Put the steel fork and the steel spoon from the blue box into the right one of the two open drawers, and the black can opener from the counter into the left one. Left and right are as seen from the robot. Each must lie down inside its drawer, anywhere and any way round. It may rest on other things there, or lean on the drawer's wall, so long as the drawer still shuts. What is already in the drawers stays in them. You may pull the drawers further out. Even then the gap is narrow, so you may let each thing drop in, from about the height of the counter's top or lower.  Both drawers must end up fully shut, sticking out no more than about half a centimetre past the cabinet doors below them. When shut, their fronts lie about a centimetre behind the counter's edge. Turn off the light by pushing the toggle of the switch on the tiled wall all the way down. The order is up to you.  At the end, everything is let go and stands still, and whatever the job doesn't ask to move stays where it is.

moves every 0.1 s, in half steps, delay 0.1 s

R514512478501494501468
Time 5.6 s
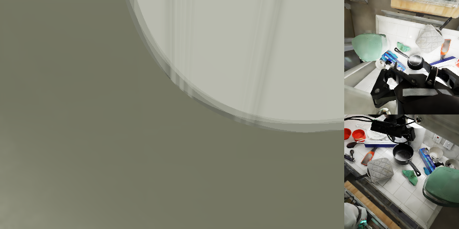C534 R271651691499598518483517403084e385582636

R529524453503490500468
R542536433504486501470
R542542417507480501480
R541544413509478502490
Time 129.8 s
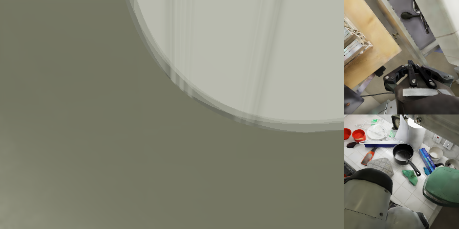C534 R376768737488599495450498586000e366602696

R467508516481552512500
R464512516481554512500
R464512516479554514500
R458514516481554515500
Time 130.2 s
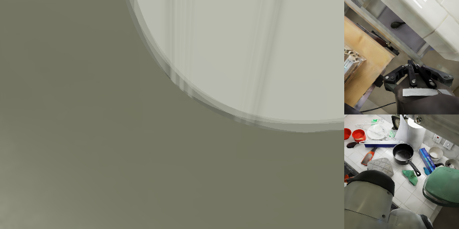C534 R371768739478597491471502596000e367603697

R452512521481554518500
R446510524481554521500
R442510526480552522500
R441510527480552525500
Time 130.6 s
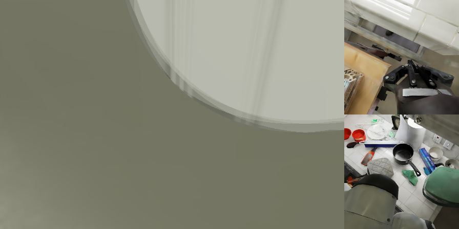C534 R366770741466593490498510600000e368606700

R442510526482550526500
R446510524483544525500
R454508521486536522500
R460506518487530518500
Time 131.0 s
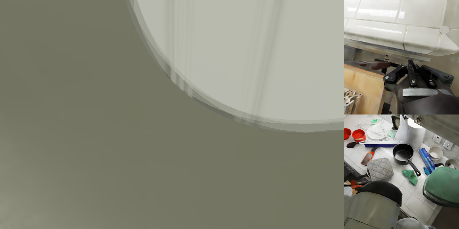C534 R360771743453588493517517597000e370608702

R464504516489524515500
R465504515489520515500
R471502509491516510500
R471502509490512508500e489508506
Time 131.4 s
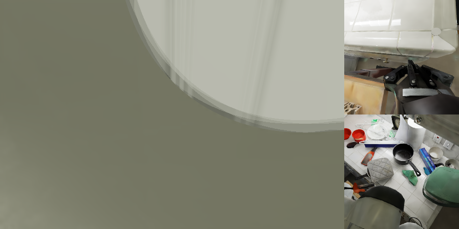C534 R357772745446584495524521595000e372610704

R471500509492510506500e485506505
R472500507492508503500
R476500505493506502500
R480500504494506500500
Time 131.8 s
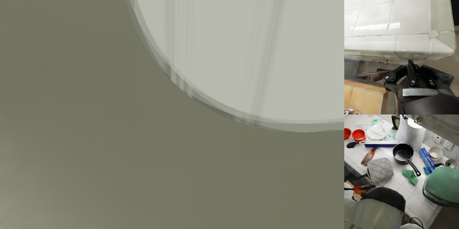C534 R355772746444583496526522594000e372611705

R485500502493506499500
R486500501493504499500
R486500501493504499500
R489500501494502500500
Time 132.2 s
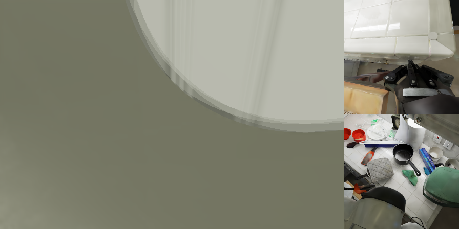C534 R354772746444583496527522594000e372611705

R490500499
R494500497
R494500497
R494500497
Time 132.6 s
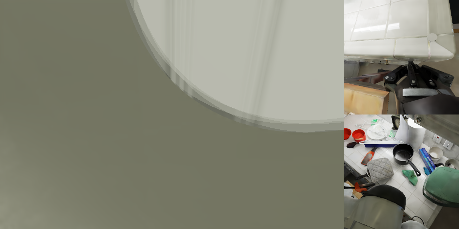C534 R353772746444583496528524593000e371611705

R494500497
R494500497
R494500497
R494500497
R494500497
R494500497
R494500497
R518478484501498496500
R541454467504496490500
R553424451509492478500
